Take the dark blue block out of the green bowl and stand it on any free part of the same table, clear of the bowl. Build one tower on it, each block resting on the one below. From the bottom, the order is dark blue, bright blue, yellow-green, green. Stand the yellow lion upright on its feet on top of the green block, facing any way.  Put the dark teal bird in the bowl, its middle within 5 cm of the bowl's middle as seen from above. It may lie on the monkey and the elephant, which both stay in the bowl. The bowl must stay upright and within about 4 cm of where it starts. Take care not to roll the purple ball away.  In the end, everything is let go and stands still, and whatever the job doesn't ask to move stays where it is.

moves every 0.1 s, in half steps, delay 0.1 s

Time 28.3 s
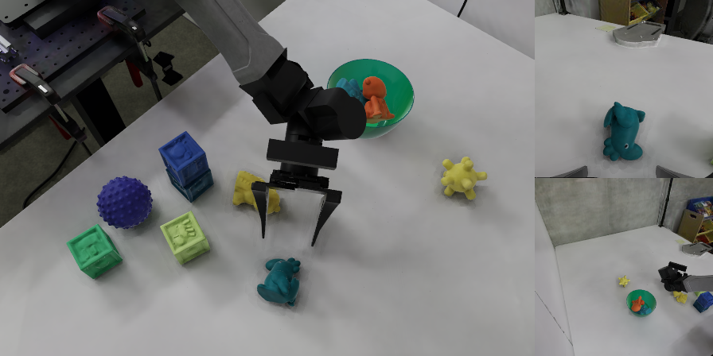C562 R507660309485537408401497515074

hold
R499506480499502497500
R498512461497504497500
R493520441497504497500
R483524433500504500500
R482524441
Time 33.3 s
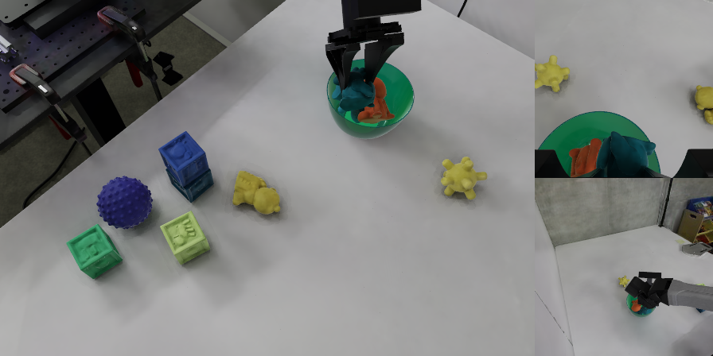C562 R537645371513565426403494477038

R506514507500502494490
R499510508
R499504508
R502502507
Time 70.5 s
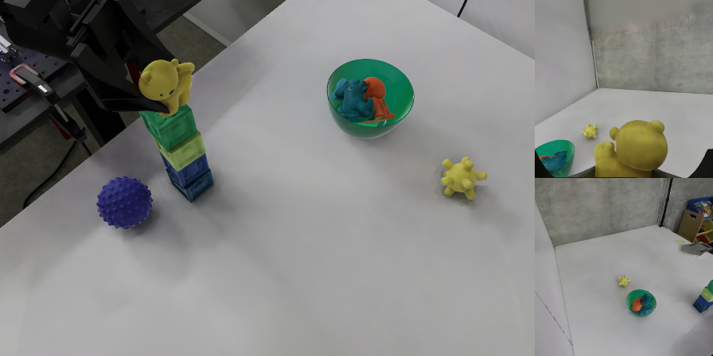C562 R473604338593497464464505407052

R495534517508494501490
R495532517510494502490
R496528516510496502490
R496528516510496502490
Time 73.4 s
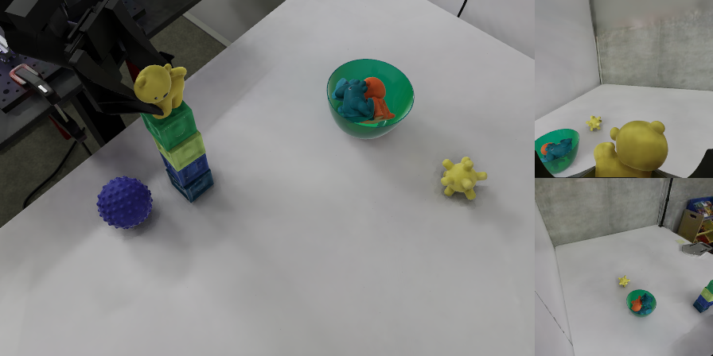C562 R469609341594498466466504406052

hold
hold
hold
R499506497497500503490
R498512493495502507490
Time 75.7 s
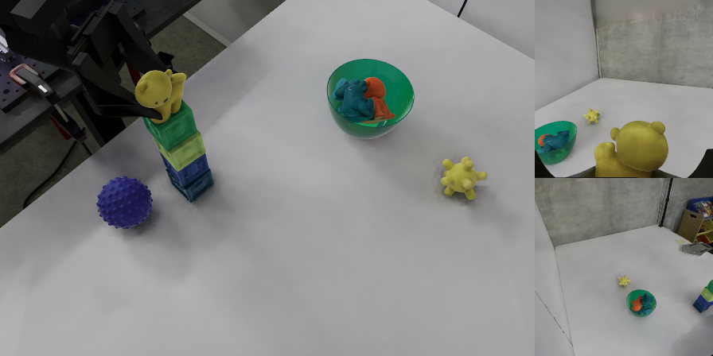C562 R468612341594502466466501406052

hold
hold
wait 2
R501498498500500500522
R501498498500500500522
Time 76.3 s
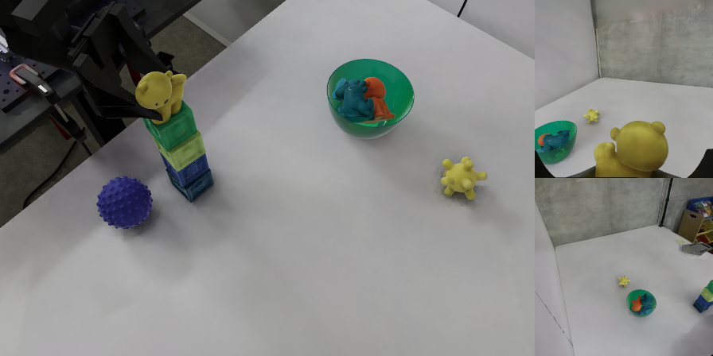C562 R468612341594502466466501406053

R500498500500500500520
hold
hold
hold
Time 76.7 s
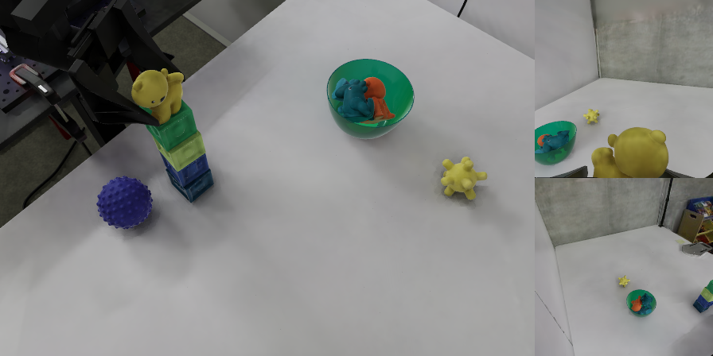C562 R468612341594502466466502406074

hold
R479486505496504499500
R458472507493506497500
R427466516493508497500
R412462528492506499500
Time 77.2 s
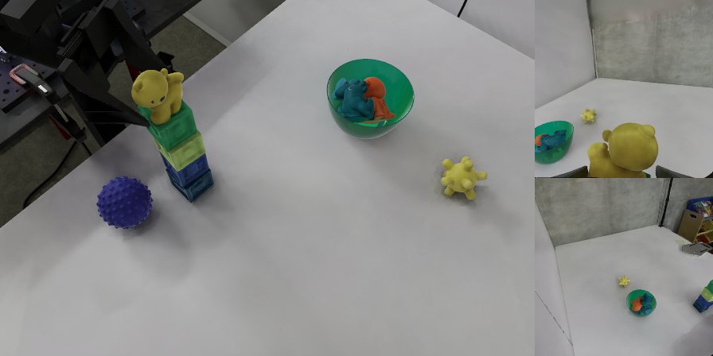C562 R464610340593502463463501407074

R417458536494500500500
R432454542494494500500
R458468548499486502500
R472488554507482503500
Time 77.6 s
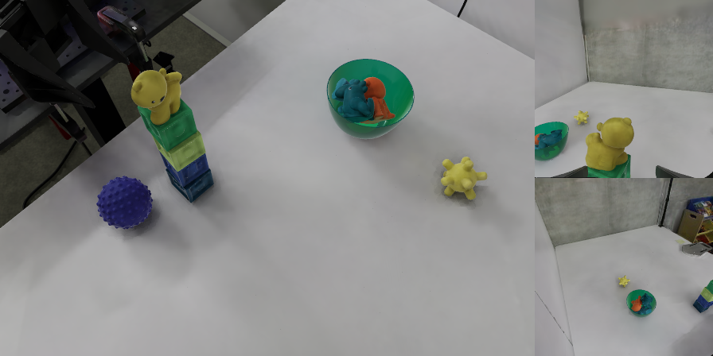C562 R450603342591500459459499409074

R489500545506484502500
R498502533500488500500
R501504524498492499500
R500504517
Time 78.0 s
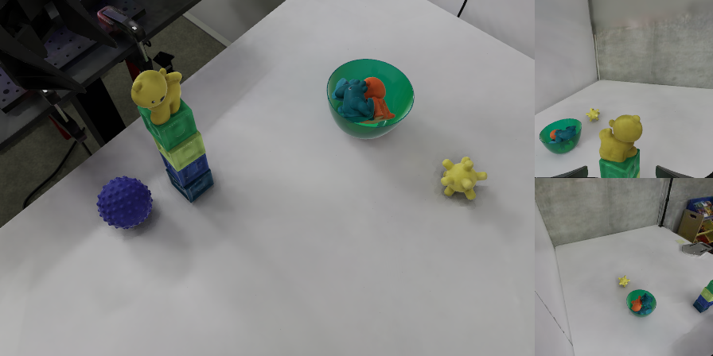C562 R447602346593502464464502407074

R499506514
R499508513
R500504511
R500500504
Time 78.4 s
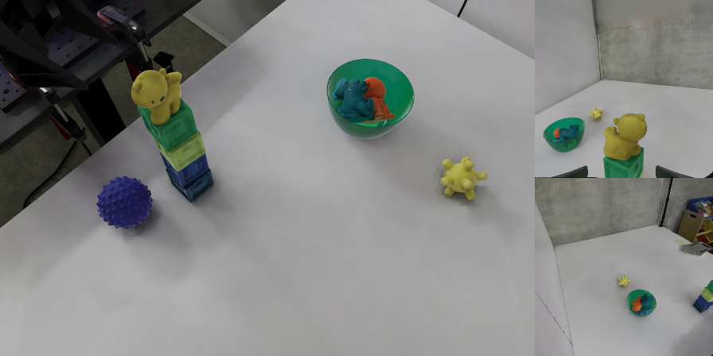C562 R447602348594502466466502406074

hold
hold
hold
hold
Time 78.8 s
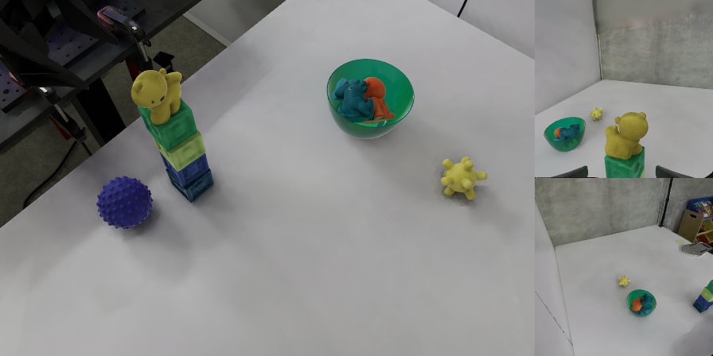C562 R447602348594502466466502406074

hold
hold
hold
hold
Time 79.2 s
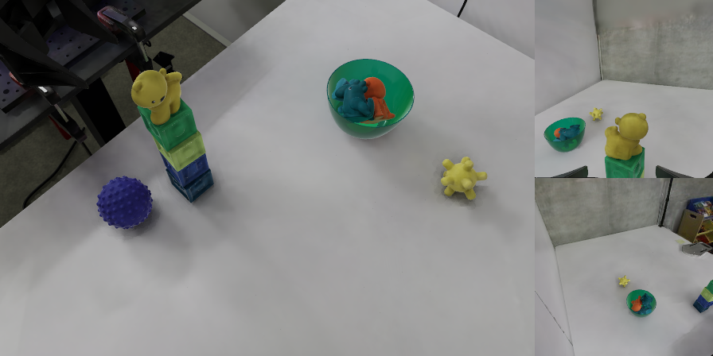C562 R447602348594501466466502406074

hold
hold
hold
hold
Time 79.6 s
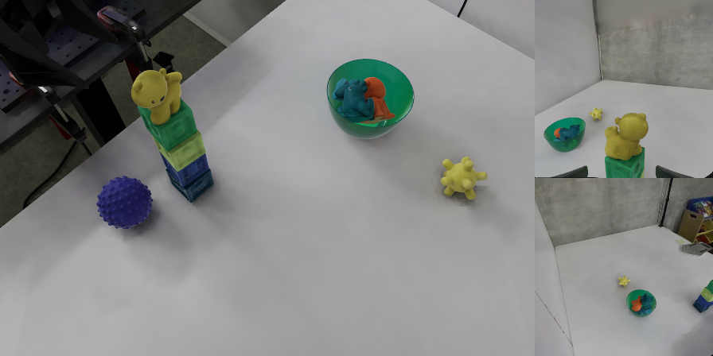C562 R447602348594501466466502406074

hold
hold
hold
hold
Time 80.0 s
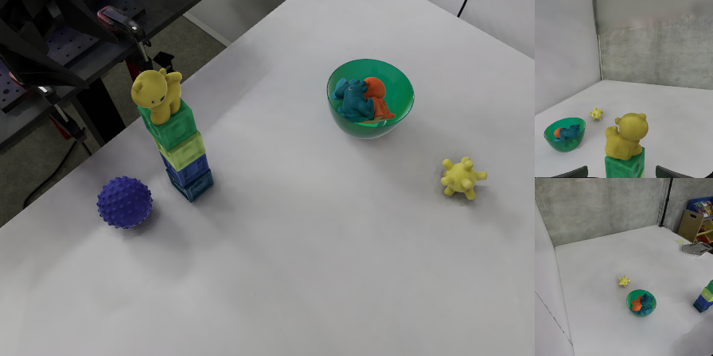C562 R447602348594501466466502406074

done
